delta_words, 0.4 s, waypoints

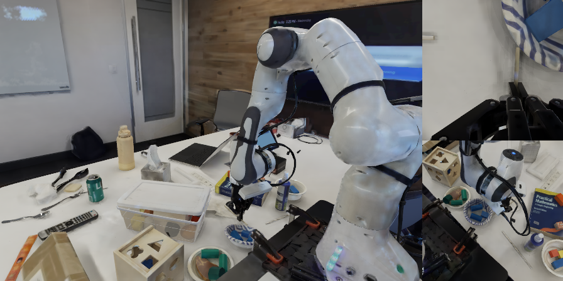R 144 641 813, 5 99 -9, -86 0 -51, 4. Camera 667, 1 35 94, 100 -4 0

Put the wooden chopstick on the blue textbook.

R right 10 up 18 near 1 tipnear 4 ccw 2 tipright 2 close 4
